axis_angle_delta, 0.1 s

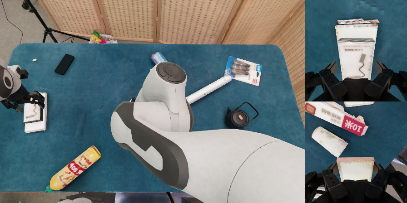R 330 53 168, -13 28 -95, -91 -42 0, 74. L 410 524 45, -20 -5 -98, 24 -97 0, 85. Camera 154 -5 853, 37 1 -93, 5 -100 1

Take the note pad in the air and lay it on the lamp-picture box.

right position: 0.3 0.8 0.0; gripper: 3.5
left position: 0.2 -0.1 1.9; rotation: -0.56 -0.47 -0.68 1.0; gripper: 8.5
